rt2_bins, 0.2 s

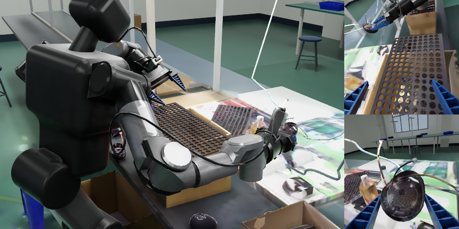R 448 -485 277, 98 17 -12, 16 -98 -11, 66. L 330 -94 349, 2 -89 -45, -94 13 -30, 100. Camera -689 -1035 844, 68 63 -38, 68 -73 0

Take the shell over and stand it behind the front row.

0 134 169 149 113 125 160 191 128 128 128 128 128 128 1
